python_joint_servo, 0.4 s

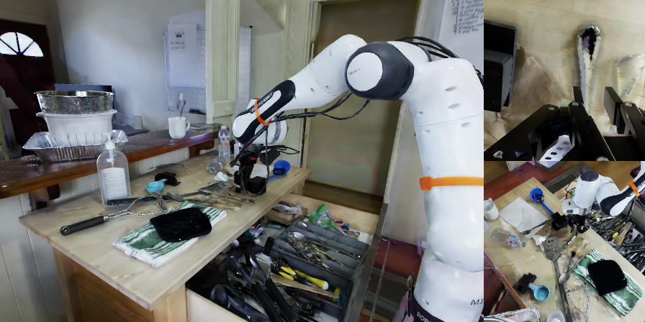R joints -2 20 -8 -109 13 139 -37, 662 -95 51, 19 7 -98, -32 95 0, 28. Camera 15 626 464, 64 -71 -30, -74 -67 2
arm.servo_j([-0.033, 0.352, -0.143, -1.906, 0.226, 2.431, -0.652])
arm.gripper.move(0.028)

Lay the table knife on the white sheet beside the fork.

arm.servo_j([-0.041, 0.385, -0.135, -1.911, 0.240, 2.466, -0.675])
